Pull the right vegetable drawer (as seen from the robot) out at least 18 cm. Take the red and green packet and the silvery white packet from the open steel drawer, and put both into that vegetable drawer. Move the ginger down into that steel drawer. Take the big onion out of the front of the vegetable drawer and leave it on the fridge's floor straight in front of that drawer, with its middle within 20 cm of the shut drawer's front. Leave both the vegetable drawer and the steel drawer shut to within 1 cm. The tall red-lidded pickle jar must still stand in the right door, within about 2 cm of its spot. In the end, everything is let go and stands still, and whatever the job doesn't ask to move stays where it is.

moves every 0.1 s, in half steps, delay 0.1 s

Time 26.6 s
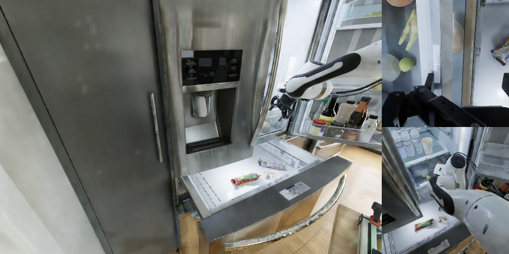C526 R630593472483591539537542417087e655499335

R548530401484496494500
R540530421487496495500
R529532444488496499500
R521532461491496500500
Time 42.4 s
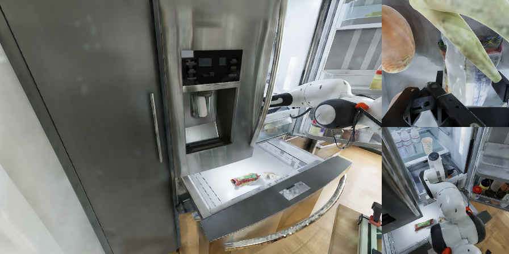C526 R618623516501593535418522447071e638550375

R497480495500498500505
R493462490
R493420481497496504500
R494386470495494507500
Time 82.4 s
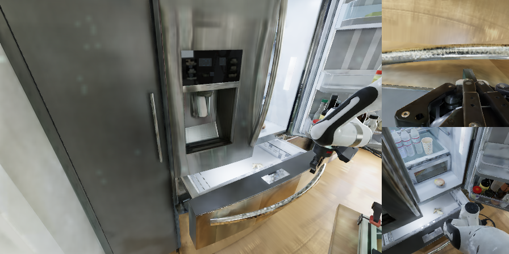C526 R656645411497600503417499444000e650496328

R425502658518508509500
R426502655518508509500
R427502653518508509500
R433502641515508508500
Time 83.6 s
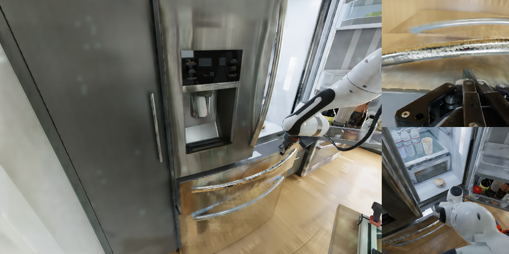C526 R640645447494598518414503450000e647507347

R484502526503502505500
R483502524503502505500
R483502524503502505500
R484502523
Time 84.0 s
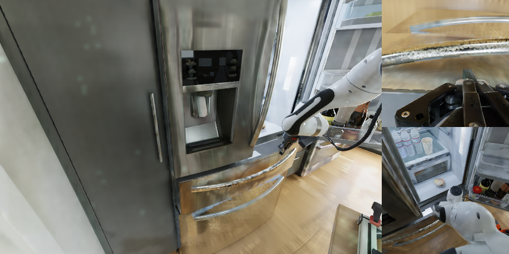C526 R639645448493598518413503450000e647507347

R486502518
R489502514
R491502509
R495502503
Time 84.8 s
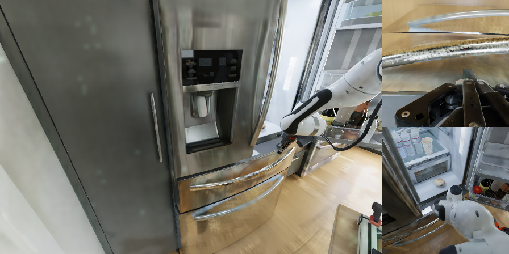C526 R638645450492598519413502452000e647508349

R522458445495498498540
R530448428492498497540
R537442411491496495540
R538448404487496495540
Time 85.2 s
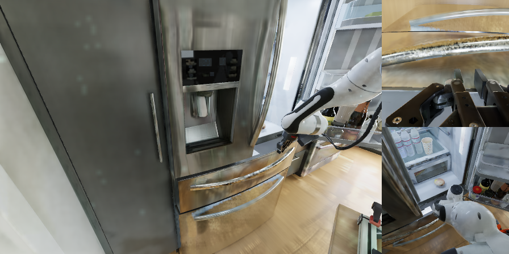C526 R639642450492598520412502452028e647506346

R537454402487496495540
R531468416488498497540
R525478428489498496536
R521488439489498496526
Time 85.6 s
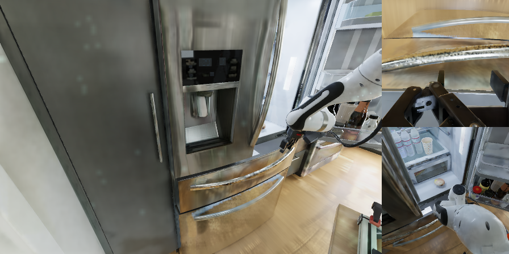C526 R641636444492598519412502452067e647502340

R520492444489496496516
R520494448490496498507
R520492448490496498500
R519490457492498497500
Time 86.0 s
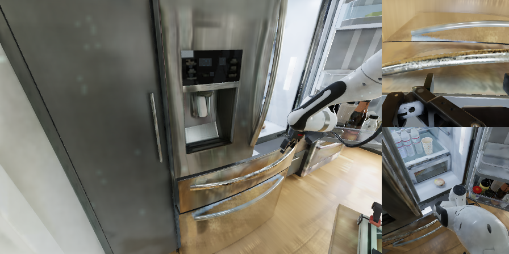C526 R642636441493598517413502451088e648501338

R515490471
R508492485
R503498496
R501502502
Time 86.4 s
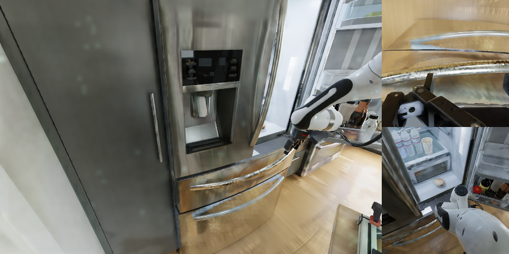C526 R644635436493599514413501451088e648499335

R500504504
R500504504
R498504505
R498504505
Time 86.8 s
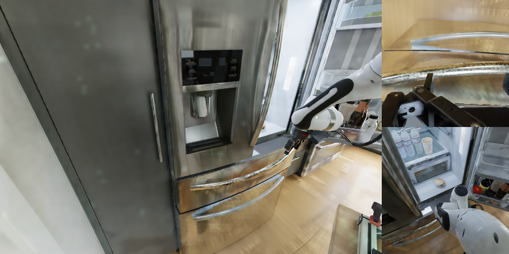C526 R644635436493599514413501450088e648499335

R498504505
R498504505
R498504505
R498504505
R498504505
R499504507
R499502507
R499500507
R500500504
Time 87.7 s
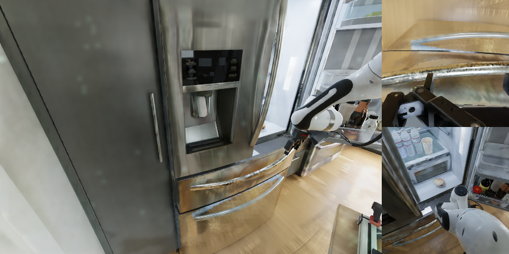C526 R644635436494599513413501450088e648499335

hold
hold
hold
hold
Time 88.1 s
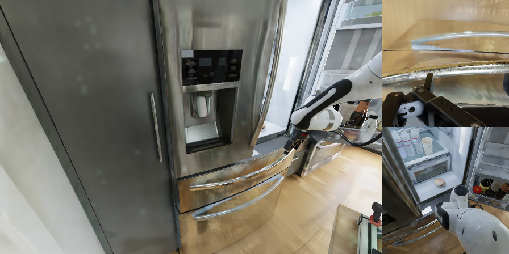C526 R644635437494599514413501450088e648499336

hold
hold
hold
hold
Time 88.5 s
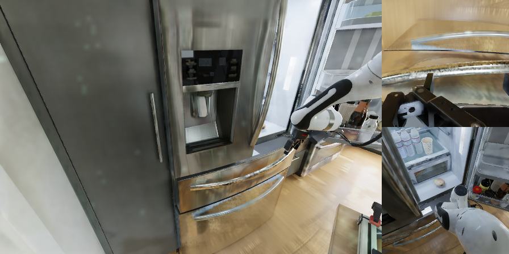C526 R644635437494599514413501451088e648499336

hold
hold
hold
hold
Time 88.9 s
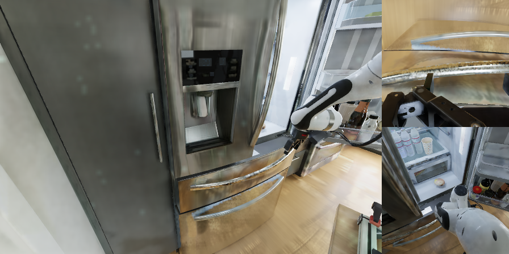C526 R644635437494599514413501450088e648499336

hold
hold
hold
hold
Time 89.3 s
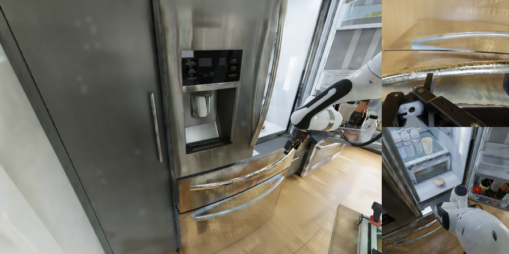C526 R644635437494599514413501450088e648499336

done
